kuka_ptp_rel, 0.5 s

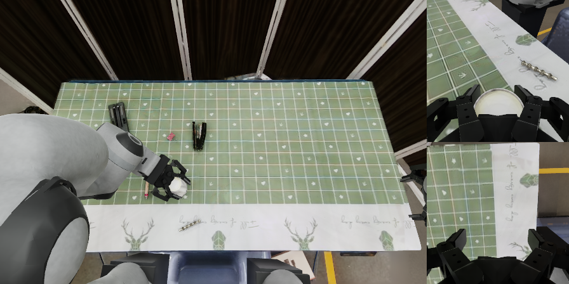R joints -14 -25 -31 -150 -16 126 13, 280 -534 245, 0 0 -100, -100 1 0, 85. L joints -22 16 18 -147 -59 118 119, 311 90 59, -36 -68 -64, -88 47 0, 50. Camera 177 -26 860, 36 2 -93, 4 -100 0

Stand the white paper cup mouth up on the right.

R: PTP_REL {A1 0.00, A2 0.00, A3 0.00, A4 0.00, A5 0.00, A6 0.00, A7 0.10}
L: PTP_REL {A1 -0.79, A2 -2.68, A3 0.47, A4 -1.16, A5 1.06, A6 0.85, A7 -2.15}
L: GRIP(49.0)
